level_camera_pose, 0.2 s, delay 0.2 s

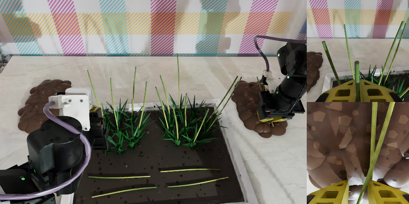R 333 555 451, -2 99 15, 100 2 -1, 18. L -136 408 355, 5 20 98, 100 -4 -5, 3. Camera 585, 0 73 68, 100 0 0
R583639363498599515600502499018 L466602339505520598600496495003

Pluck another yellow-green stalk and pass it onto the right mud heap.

R580617355485592537598510515040 L466579338506510599599488495000
